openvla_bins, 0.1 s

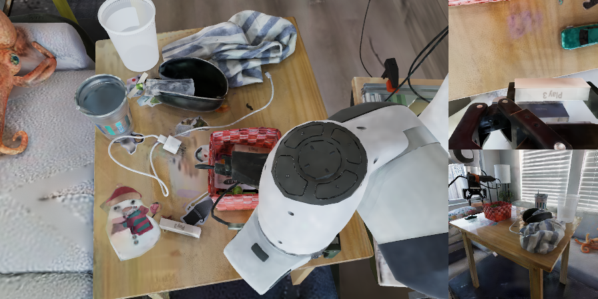R 94 168 575, 6 46 88, 100 2 -8, 75. Camera 660, -1 -45 -89

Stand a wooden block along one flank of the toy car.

137 130 131 128 125 123 99
